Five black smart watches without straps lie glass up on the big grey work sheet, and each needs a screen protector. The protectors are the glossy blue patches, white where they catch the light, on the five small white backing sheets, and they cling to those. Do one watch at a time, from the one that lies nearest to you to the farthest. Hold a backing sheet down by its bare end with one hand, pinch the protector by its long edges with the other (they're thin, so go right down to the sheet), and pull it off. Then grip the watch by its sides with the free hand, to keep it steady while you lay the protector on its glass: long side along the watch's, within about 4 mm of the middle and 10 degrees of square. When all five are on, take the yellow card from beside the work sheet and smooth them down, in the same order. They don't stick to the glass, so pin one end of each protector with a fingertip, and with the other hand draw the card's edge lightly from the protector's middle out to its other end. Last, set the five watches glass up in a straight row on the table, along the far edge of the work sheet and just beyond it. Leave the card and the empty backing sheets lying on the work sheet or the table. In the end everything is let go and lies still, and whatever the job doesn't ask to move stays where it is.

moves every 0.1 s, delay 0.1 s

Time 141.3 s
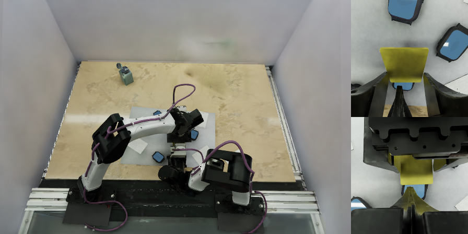C560 R503735342496521598600500504000 L507733353499594534600500505053

R509517496496498491500 L497501499
R509516496496498492500 L497501499
R509516496496498492500 L497501499
R509516496496498492500 L498501498
R509516496496498492500 L499500502502500501490
R509516496496498492500 L500498506504500501490
R509516496496498492500 L501497510506499501490
R509516496496498492500 L501497514508499501490
R509516496496498492500 L502496517510499501490
R509516496496498492500 L502495520512499501490
R509516496496498492500 L503494523513499501490
R509516496496498492500 L504494526514499501490
R509516496496498492500 L505493528515499500490
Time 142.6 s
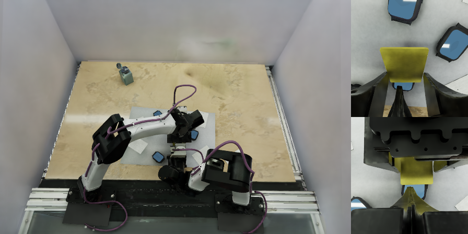C560 R503735342496521598600500504000 L507733353498593536600501504053

R508516496496498492500 L506492532516498500490
R509516496496498492500 L506491534518498499490
R509516496496498492500 L507489537519497499490
R509516496496498492500 L509483537519497497490
